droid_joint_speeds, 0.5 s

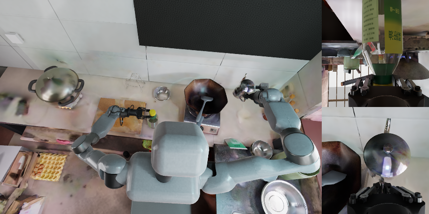R joints 104 36 -161 87 119 -34 -11, 560 -537 343, 54 2 -84, 4 -100 0, 11. L joints 24 -41 28 -69 128 21 -69, 471 95 172, 4 -99 -17, 100 4 0, 42. Camera -96 8 1368, 47 2 -88, 5 -100 0

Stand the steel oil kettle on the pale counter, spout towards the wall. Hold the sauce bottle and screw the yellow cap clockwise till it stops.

[-0.11, -0.03, 0.01, -0.08, -0.02, 0.00, -0.04, 1.00, 0.00, 0.00, 0.00, 0.00, 0.00, 0.00, 0.00, 1.00]
